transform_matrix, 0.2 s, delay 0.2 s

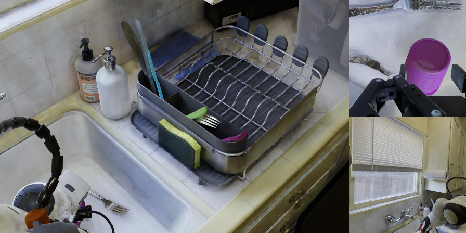R 720 -111 -109, 41 -18 -89, 40 92 0, 67. Camera 91 -25 868, 58 -36 -73, -52 -85 0
matrix: -0.819 0.400 0.410 0.720 0.358 0.916 -0.179 -0.111 -0.448 0.001 -0.894 -0.109; gripper: 0.067

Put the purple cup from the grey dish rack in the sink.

matrix: -0.818 0.401 0.412 0.711 0.359 0.916 -0.178 -0.108 -0.448 0.002 -0.894 -0.086; gripper: 0.088
